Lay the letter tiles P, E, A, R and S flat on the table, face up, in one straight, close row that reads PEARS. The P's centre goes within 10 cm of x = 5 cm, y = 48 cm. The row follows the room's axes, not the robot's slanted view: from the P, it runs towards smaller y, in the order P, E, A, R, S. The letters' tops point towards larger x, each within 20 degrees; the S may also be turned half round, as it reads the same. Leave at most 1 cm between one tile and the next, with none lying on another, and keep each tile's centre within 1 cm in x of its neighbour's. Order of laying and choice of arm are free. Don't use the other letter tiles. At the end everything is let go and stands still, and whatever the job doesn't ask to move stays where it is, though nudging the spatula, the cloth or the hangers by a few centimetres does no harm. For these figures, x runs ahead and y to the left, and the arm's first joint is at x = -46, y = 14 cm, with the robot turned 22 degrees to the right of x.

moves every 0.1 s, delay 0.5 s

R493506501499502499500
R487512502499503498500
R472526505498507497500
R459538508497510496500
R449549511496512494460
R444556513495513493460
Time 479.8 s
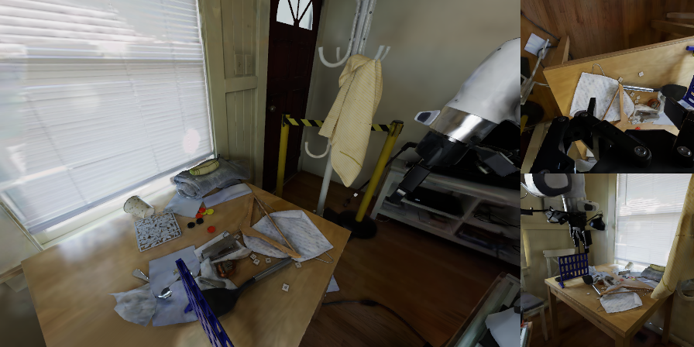C531 R587576349471596501431480431088e698497275

R441561515495514493460
R441564516495515493460
R443568517496515492467
R444570516496515493476
R445573515496515493485
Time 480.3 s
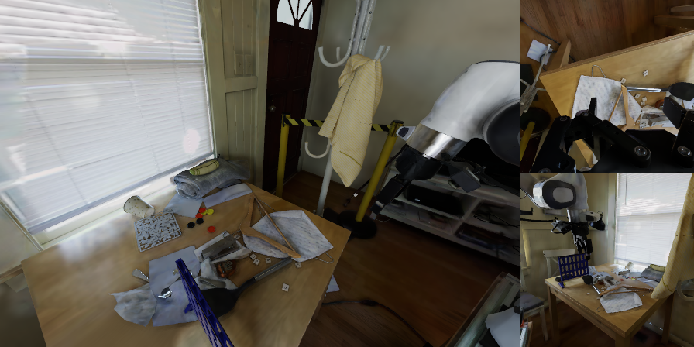C531 R578587350475597502424482437081e688493282

R445576514496515493494
R447579513496515493500
R447583513496515494500
R450584511497515494500
R453585511498514493500
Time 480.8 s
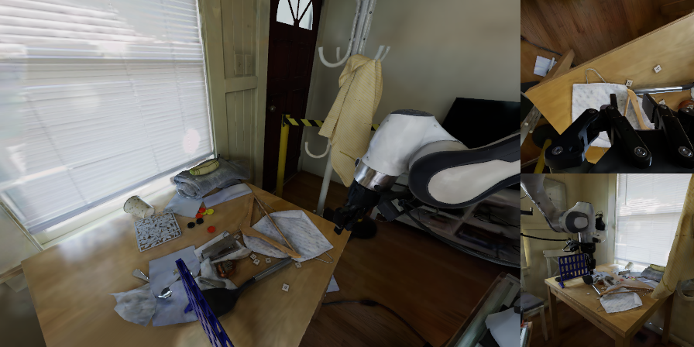C531 R562611354485599502413488452036e662490304

R460572510499512494500
R466558510500509495500
R476535510501506497500
R484516509502504499500
R490503509503502499500
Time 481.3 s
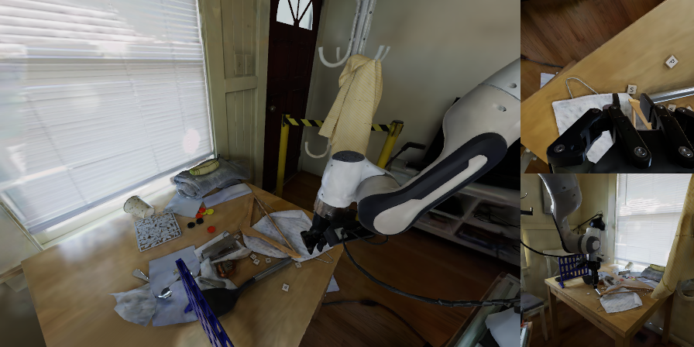C531 R547640356495600500405495469033e639501328

R493497507503501499500
R496497506503501499500
R497498505
R499499504
R500499502
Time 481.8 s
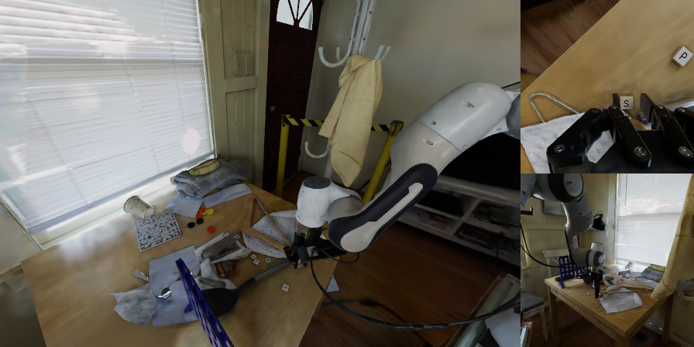C531 R539659357500600497403499478033e624515337

hold
hold
hold
hold
hold
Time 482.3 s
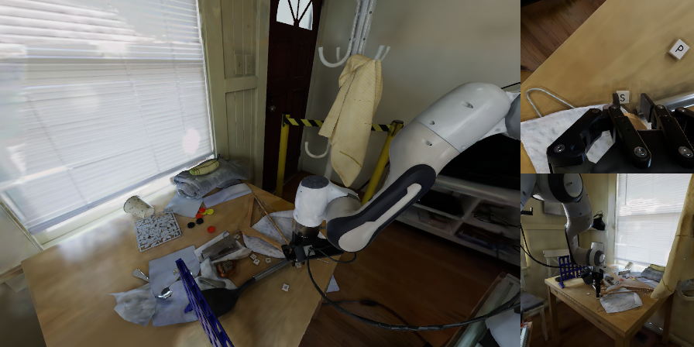C531 R538658359500600500402500479033e624515336

hold
R502505500
R504510500500498500500
R504513499
R504515498
R502512498
R500509498
R498505499
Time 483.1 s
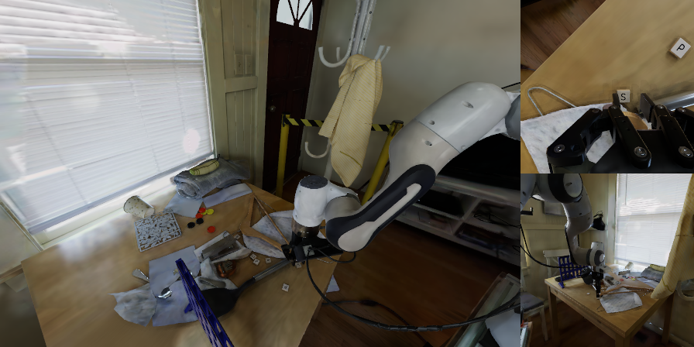C531 R538658359501600500402501479033e623516336

R498503499
R497501500
R497501500
R497501500
R497501499
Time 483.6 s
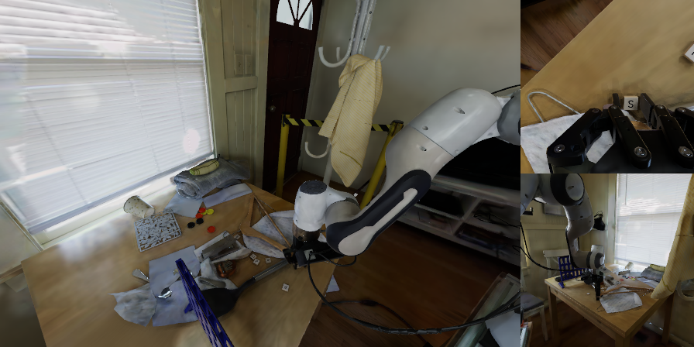C531 R540662359503600500403502477033e622517337

R498501499
hold
hold
R502500499
R503500499
R503500499
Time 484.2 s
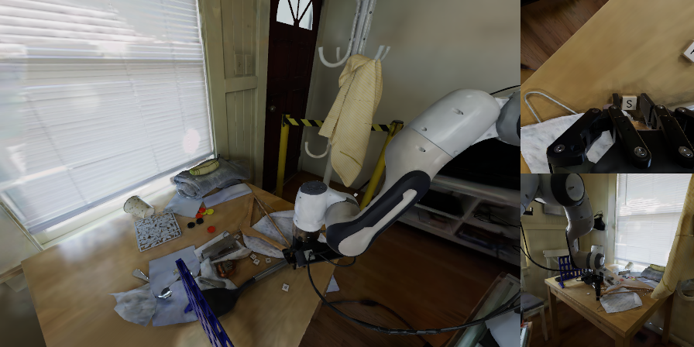C531 R539662359501600500403501477033e622518337

R503500499
R503500499500500500467
R503500499500500500467
R503498499499500500470
R504496499499500500479
R503496499499500500483
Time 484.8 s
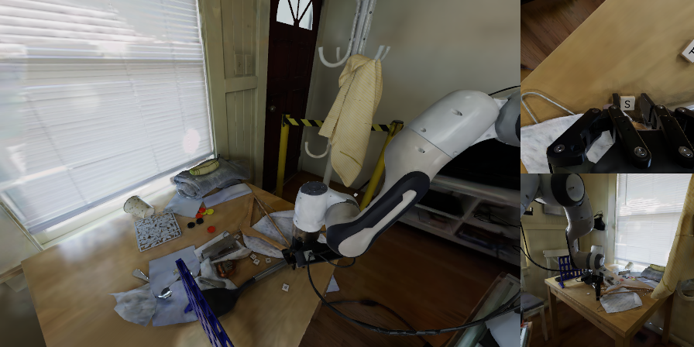C531 R539663359500600500403500477033e622518337

R503496499499500500483
R503496499499500500483
R503496499
R503496499
R503496499
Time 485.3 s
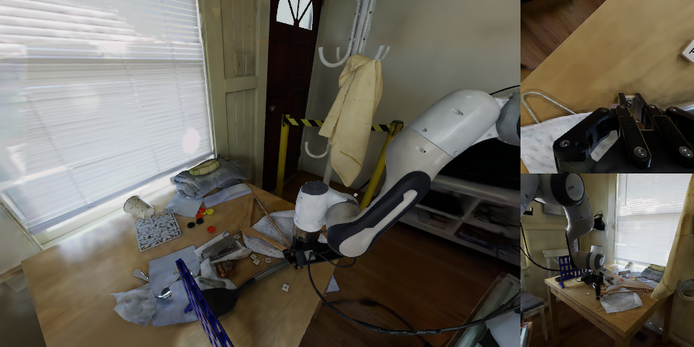C531 R539663359500600500403500477017e622517337

R502496499
R501484499
R499473499
R499464499
R501460499
R502465490500495498490
R502472481500490498490
R501483465499482498490
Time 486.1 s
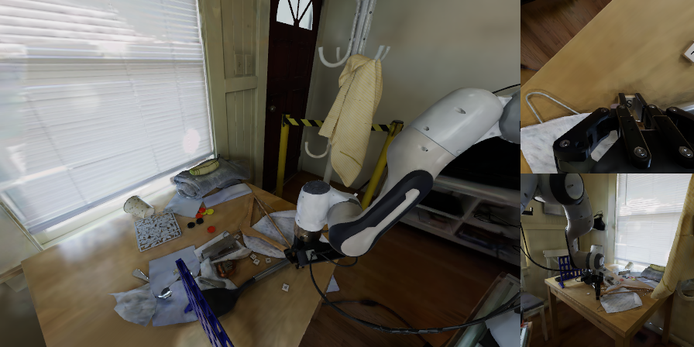C531 R539660359499600500403499477017e624516336

R500490455499475498490
R500503457499471498490
R500512464500469498490
R500519480501468499490
R497524492501467500490
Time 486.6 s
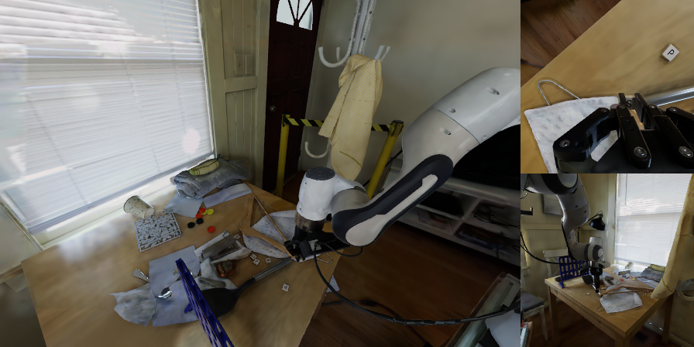C531 R538649357499600501404499471017e628510333

R494526499501472500490
R492526501500476501490
R491523502500485501490
R490520503500491501490
R490516504500496501490
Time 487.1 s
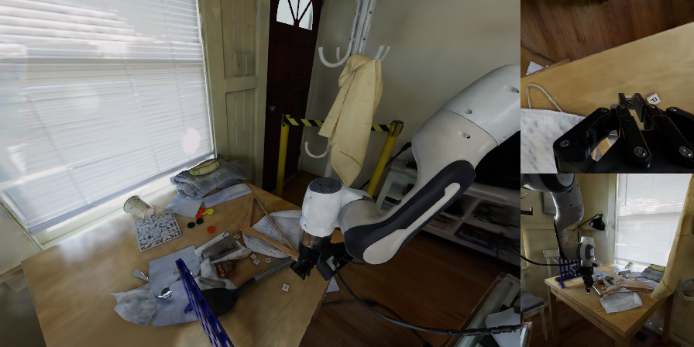C531 R540651342501600499424500436017e628509331

R490514504
R490512505
R491512505
R491510505
R491509505
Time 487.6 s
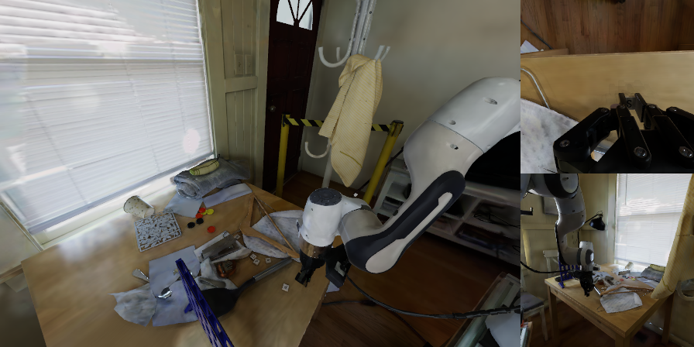C531 R541657341501600499437500422017e626512333

R490508505
R490507505
R490507505
R491506505
R492505503
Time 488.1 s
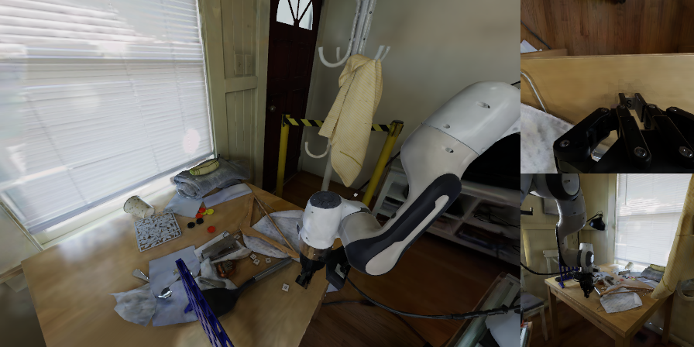C531 R541659341501600498438499422017e625513334

R494503501
R496501500
R498500499
hold
R501498499
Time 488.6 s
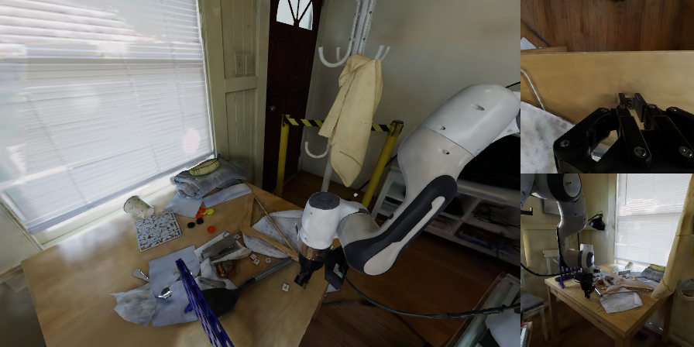C531 R540660342500600499439499421017e624514335

R502498500
R502498500
R502498501
R502498500
R502498500
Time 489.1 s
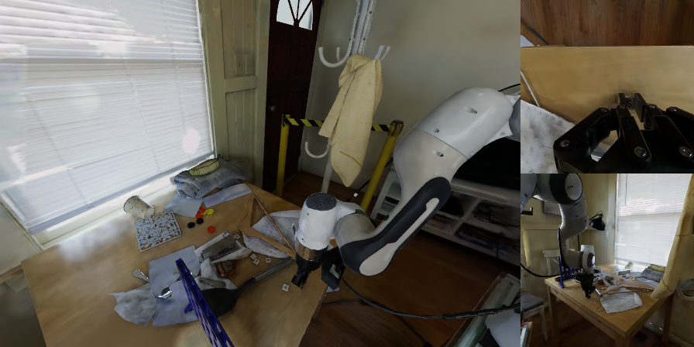C531 R538661342500600499439499421017e623516335

R502498500
R502498500
R502498500501500500514
R502498500501500500512
R502498500501500500512
R502498500500500500505
R503499500
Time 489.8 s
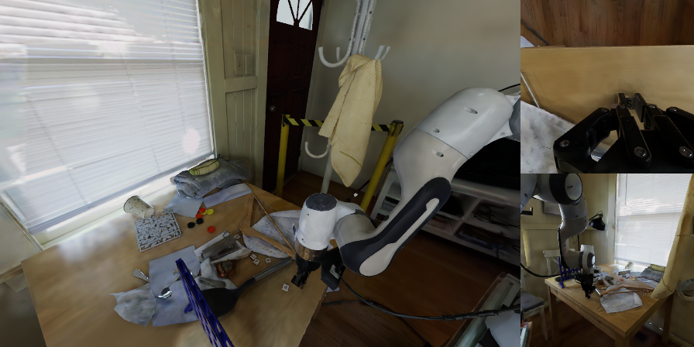C531 R538661342500600499438499421017e623515335

R503499500
R503500499
R503500499
R502500499
hold
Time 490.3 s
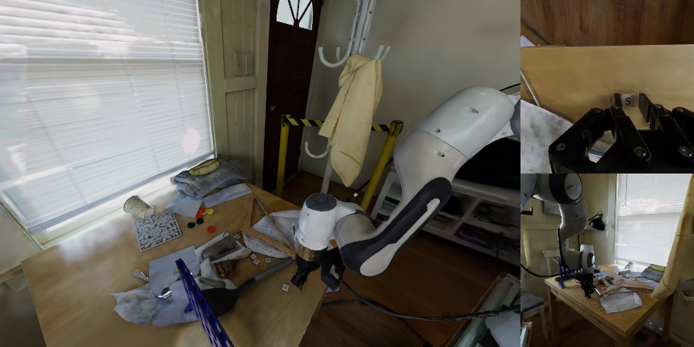C531 R538661342500600500438500421029e623515335

hold
R500487500
R500473500
R489467506
R480465511
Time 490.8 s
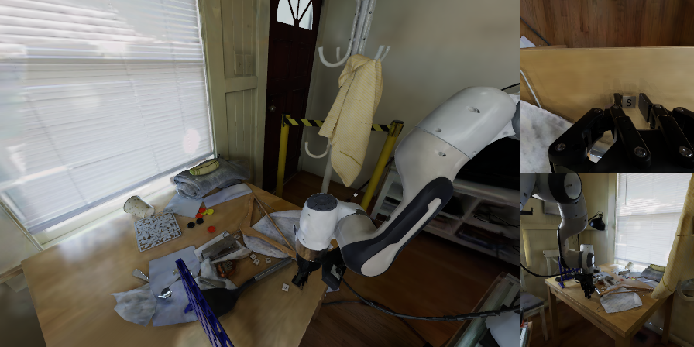C531 R539661342500600500438500421030e623515334

R460473522499501499500
R442483531
R428495537497502499500
R420506538496502500500
R415516539495502499500
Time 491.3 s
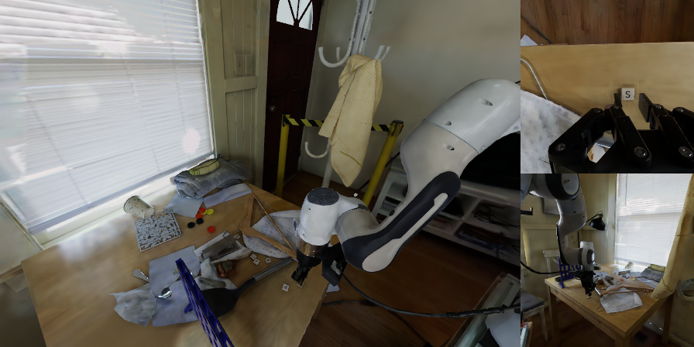C531 R537654344500600501437501422030e624513334

R414521540495502499500
R423532535496502499500
R433542529496502500500
R453547518496501500500
R469546509496501500500
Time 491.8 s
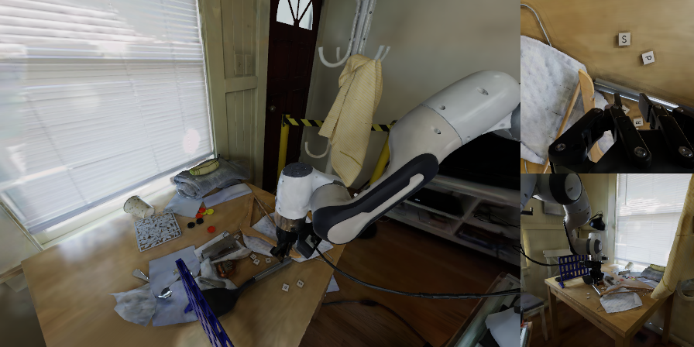C531 R521644356500600503435502424030e621518335

R481535504497500500500
R487523502
R490513502
R492509502
R494509501
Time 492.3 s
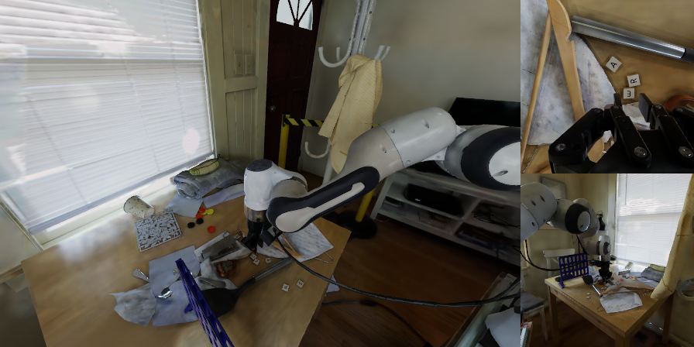C531 R500653368500600502432501427030e608539338

R496511501
R496511501
R495508502
R496503502
R497498502
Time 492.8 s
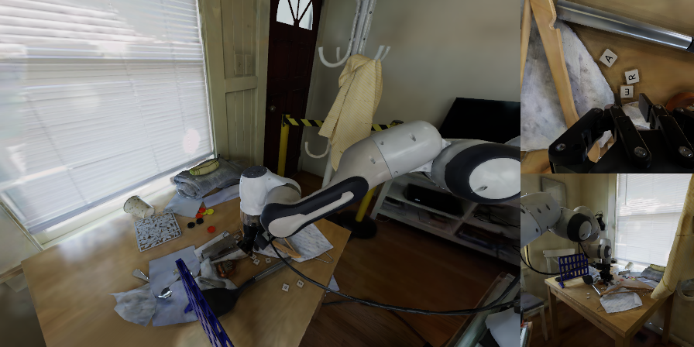C531 R498656368500600501431501427030e605545339

R498496501
R500496500
R501498500
R502499499
R502500499
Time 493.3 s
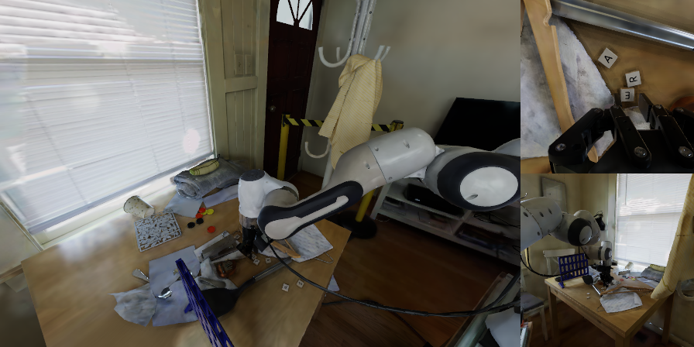C531 R497659368500600500432500427030e604549339

R502500499
R502500499
R502499500
R502499500
R502499500
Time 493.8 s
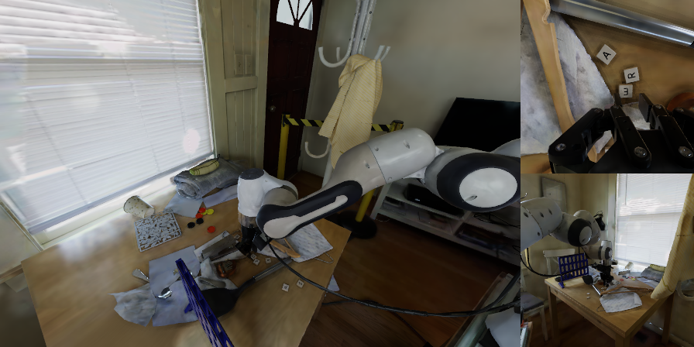C531 R496658368500600500432500427030e604549338

R502499500
R502499500
R502499500
R502499499
R502499499
R502499499
R502499499
R502499500
hold
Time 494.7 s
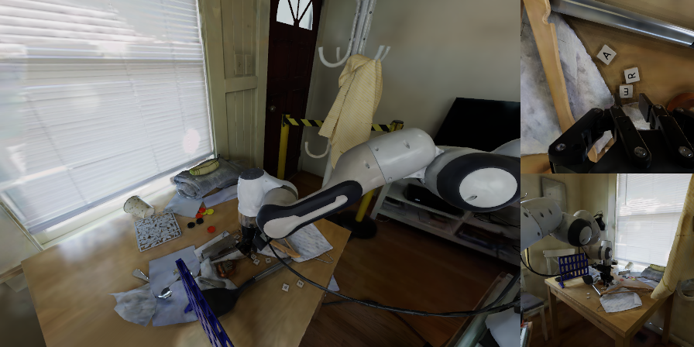C531 R496658368500600500432500427030e604549338

hold
hold
hold
hold
hold
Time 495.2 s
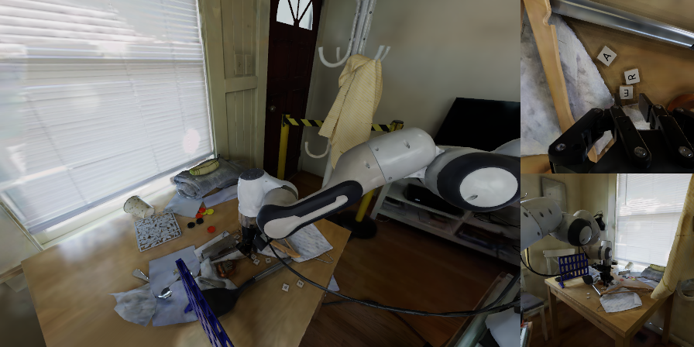C531 R496659368500600500432500427030e604549338

hold
hold
hold
hold
hold
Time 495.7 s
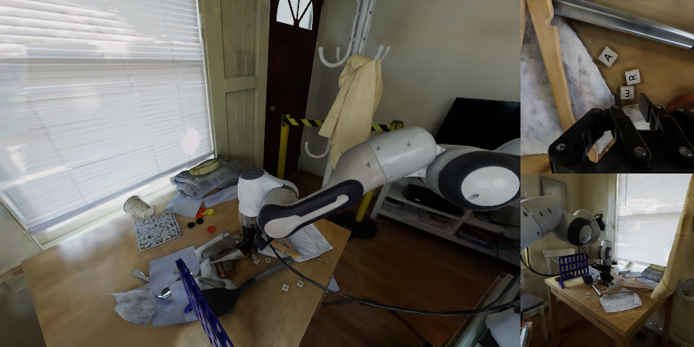C531 R497658368501600500432500427030e604548338

hold
hold
hold
hold
hold
hold
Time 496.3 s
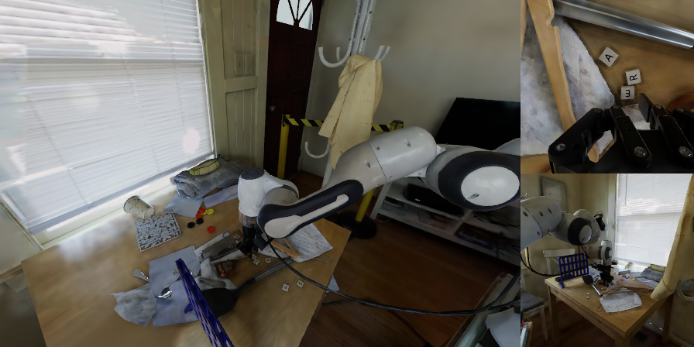C531 R497658368501600500432500427030e604548338

hold
hold
hold
hold
hold
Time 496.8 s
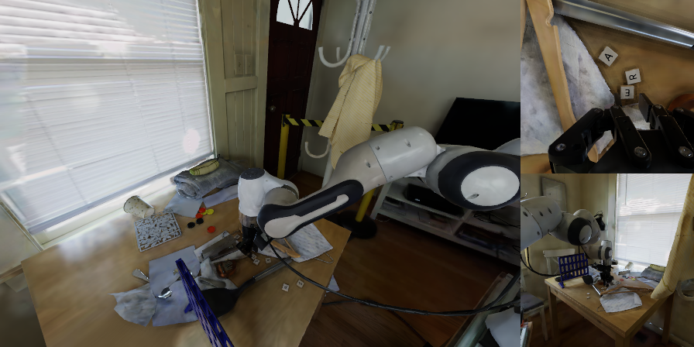C531 R497658368500600500432500427030e604548338

hold
R500505499500499500500
R500509499500497500500
R500512499
R499513500
R499513501
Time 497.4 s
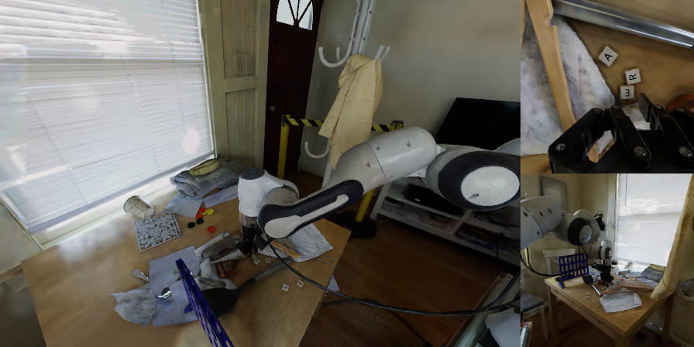C531 R497658368500600500432500427030e604548338

R498511502
R498508503
R498507503
R498506504
R498505504
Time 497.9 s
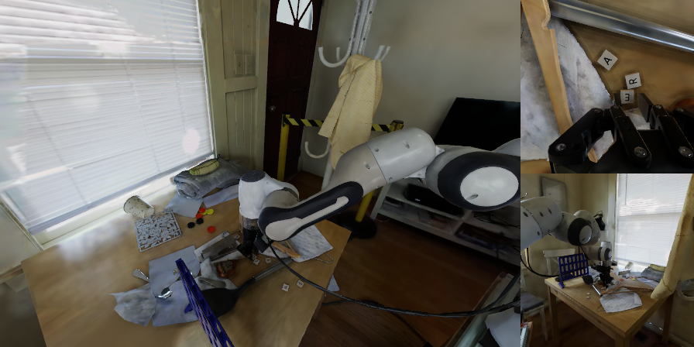C531 R497661367500600499432500427030e604548338

R498505504
R498504504
R498502504
R497501504
R498501503
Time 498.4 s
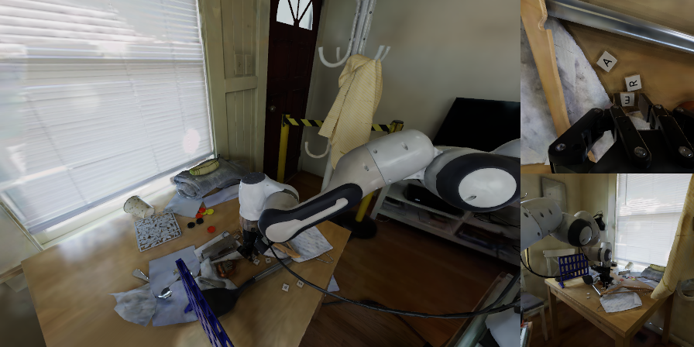C531 R497662367500600499432500426030e604549339

R498501502
R499500501
hold
hold
hold
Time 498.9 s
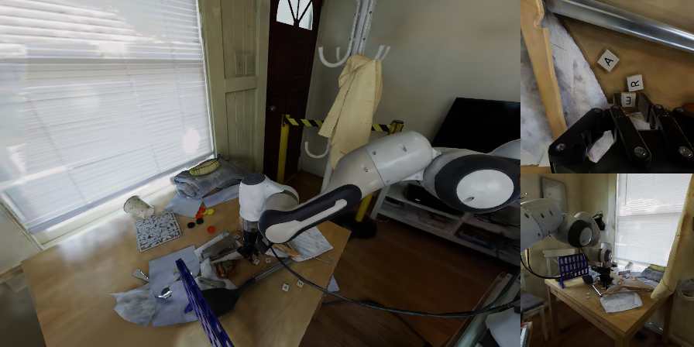C531 R497663368500600499434499425030e604550339

hold
hold
hold
hold
R501500499500501499470
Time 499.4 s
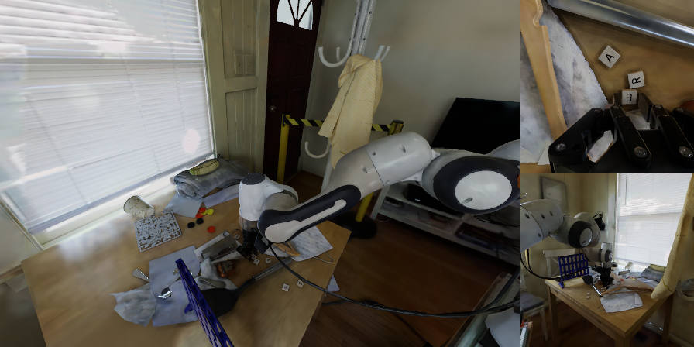C531 R496663368500600500434500425030e604551339

R501500499500501499470
R501501499500501500474
R501501498500501500483
R500501498499501500483
R500501498499501500483
R501501498
R501501498
R501501498
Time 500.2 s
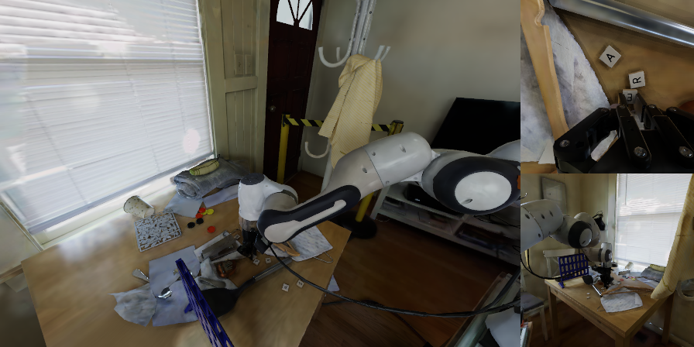C531 R497662369500600500434500425017e603551339

R500501498
R500486498
R501472498
R508464489
R516456480
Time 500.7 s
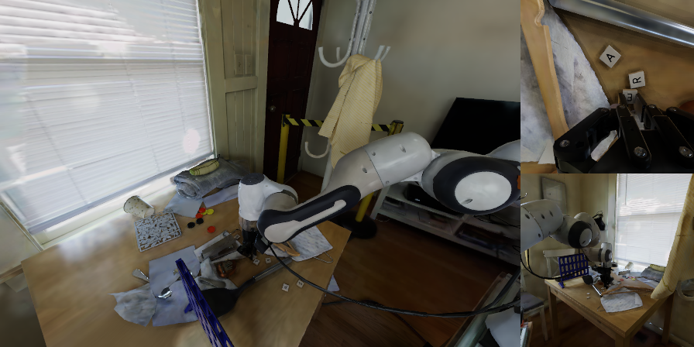C531 R497662369500600500434500425017e603551339

R532460462500499499490
R547467447500498499490
R557475437
R565481434501497500490
R569483434501497500490
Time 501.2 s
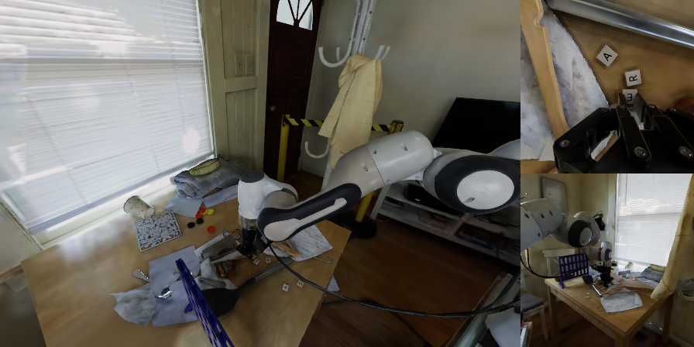C531 R496660368500600499433499426017e604548338

R571483435501497500490
R563489446502498501490
R554496457502498501490
R539502475502498502490
R526506490502497502490
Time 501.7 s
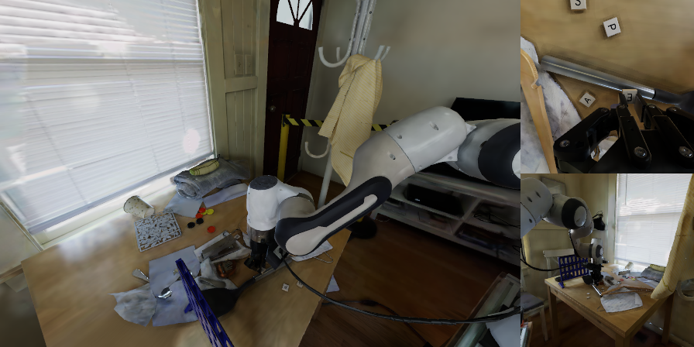C531 R508654345501600498435499424017e610531333

R515506500502497502490
R509504505503497502490
R505503504503497502490
R502503502503497502490
R502503501502498503490
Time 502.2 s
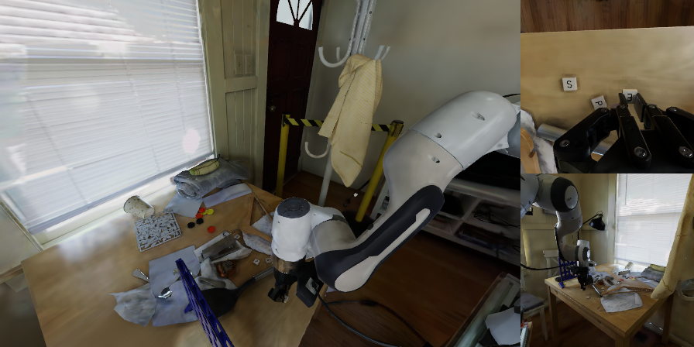C531 R522657329502600497436499423017e615520328

R502503500502498503490
R503501501502498503490
R504500501502498502490
R503498501502498502490
R503498501502498502490
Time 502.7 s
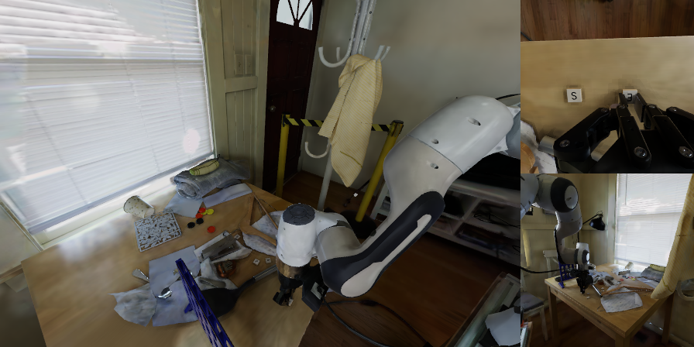C531 R525661329502600498437500422017e614520328

R503498501502498502490
R503498501502498502490
R503498501502498502490
R503498501
R504497500
R504497501
R504497501
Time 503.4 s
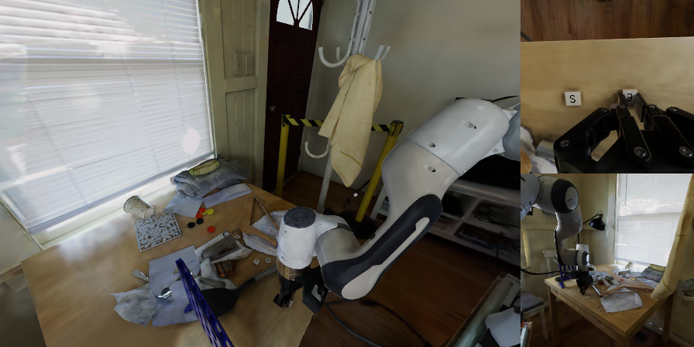C531 R525663329502600498437500422017e614521328

R504497501
R503497500
R502497500
R501497500
R500497500
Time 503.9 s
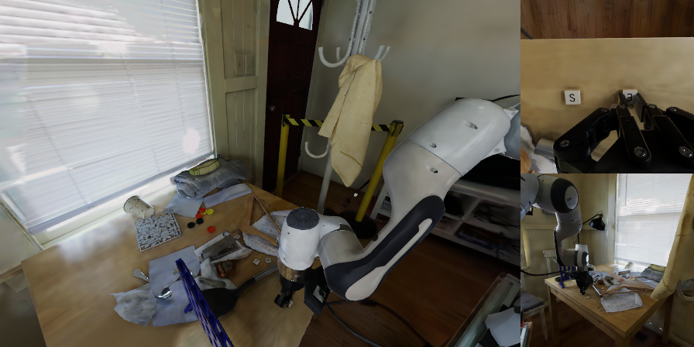C531 R525663329500600499439499421017e614520328

R499497500
R498497500
R498498500
R498498500
hold
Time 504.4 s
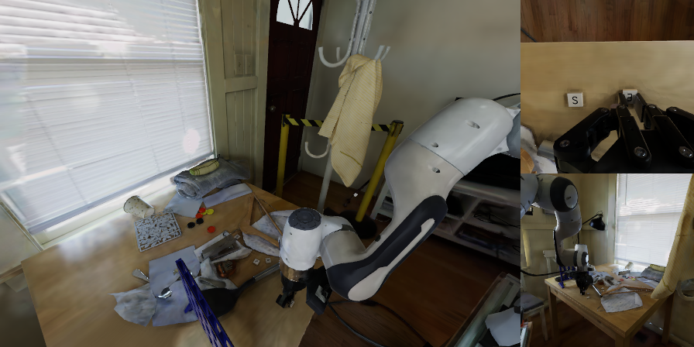C531 R527663329500600499439500421017e615520328

hold
hold
hold
R500501501500500499514
R500500501500500500513
R499500500500500500513
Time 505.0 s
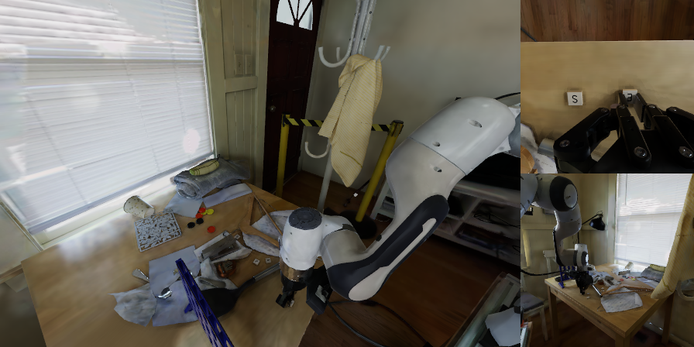C531 R526662329500600500439500421017e615519328

R498500500500500500506
hold
hold
hold
hold
hold
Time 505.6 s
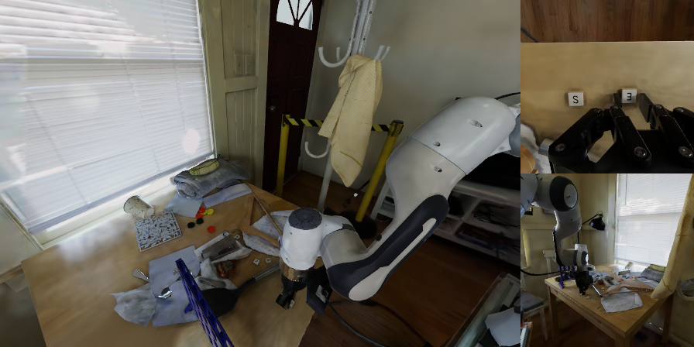C531 R527662329500600500439500421030e615519327

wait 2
R500494500
R500487500
R499483511500497500500
R498481520499493500500
R497488528499485500500
R497497534498478500500
R499505524498478500500
R499510512497480500500
R498511502497486500500
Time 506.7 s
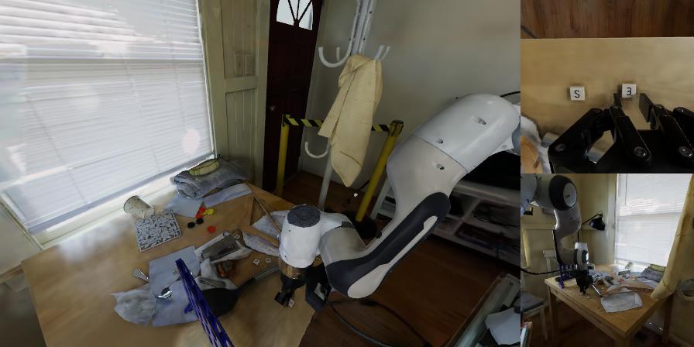C531 R526659331501600501439501421031e616519328

R496509496497491501500
R496506497498495501500
R496504498498496501500
R496504499498497501500
R496504499498497501500
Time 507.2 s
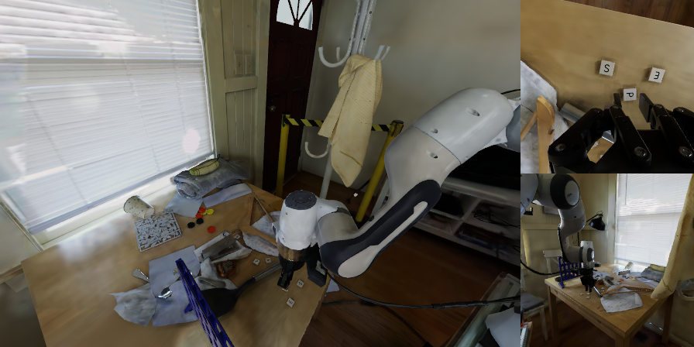C531 R526658341501600502458502409031e617519331

R497504500498498501500
R498504501
R498503501
R498501500
R498500499
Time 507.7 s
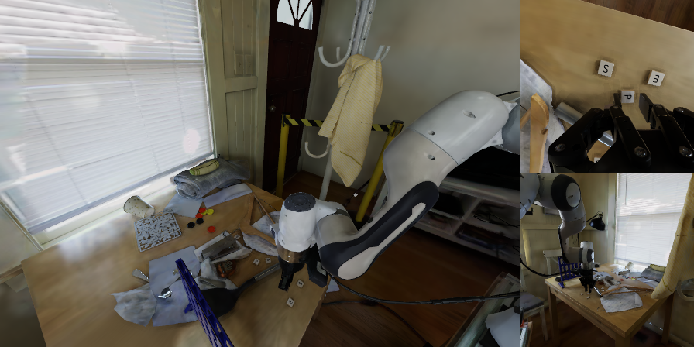C531 R525658339501600501461501408031e617520332

R499499498
hold
hold
hold
hold
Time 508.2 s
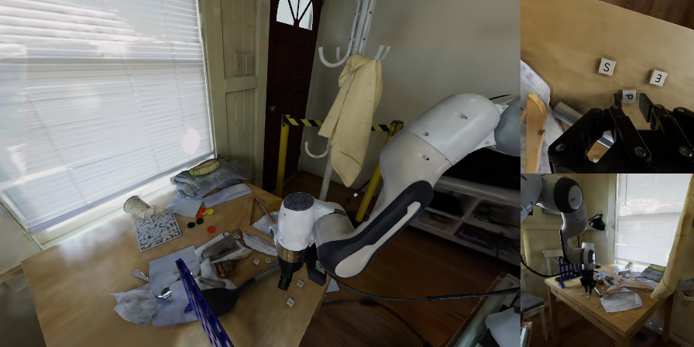C531 R525659340501600499462500408031e617521333

R502504500500499500500
R504508499500498500500
R505511499
R505512499
R505509500
R505506501
R504503502
R504501502
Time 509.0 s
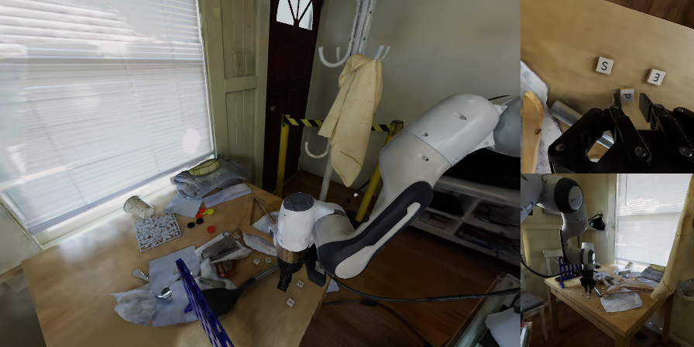C531 R524660339500600499463499407031e616521333

R504501502
R504501502
R504501502
R503500501
R503500500
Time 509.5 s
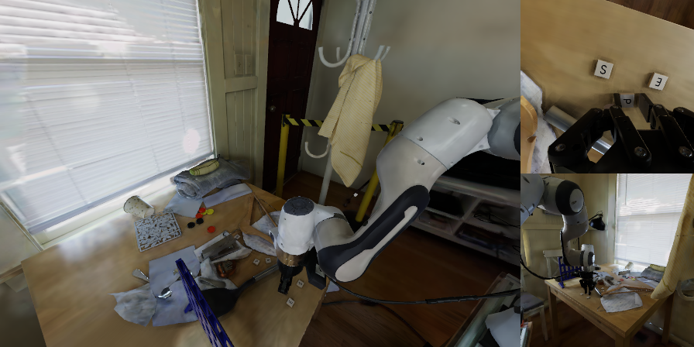C531 R525662339500600499463499407031e616522334

R503500500
R503500500
R503500500
R503500500
R503500500
R502500500
hold
